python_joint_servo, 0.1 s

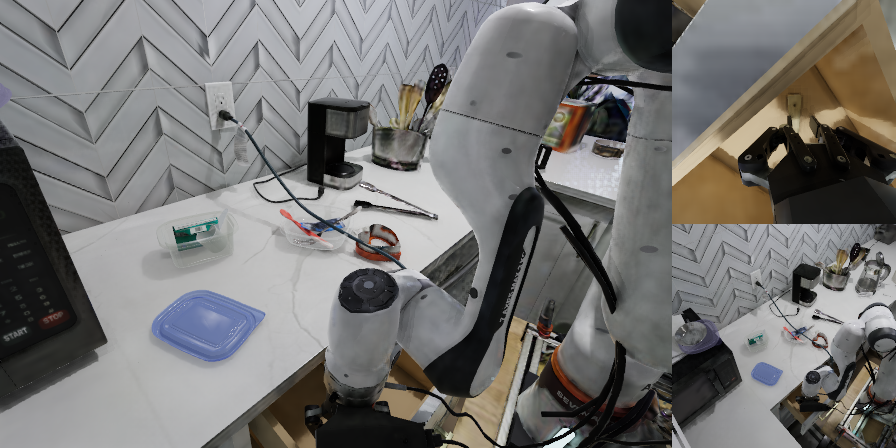R joints -1 14 33 -156 -38 168 117, 286 256 -156, 0 3 -100, 74 67 2, 37. Camera 155 508 446, 49 -70 -52, -80 -60 5
arm.servo_j([-0.016, 0.242, 0.583, -2.731, -0.672, 2.935, 2.037])
arm.gripper.move(0.037)

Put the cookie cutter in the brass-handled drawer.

arm.servo_j([-0.144, -0.174, 0.922, -2.805, -0.017, 2.705, 1.479])
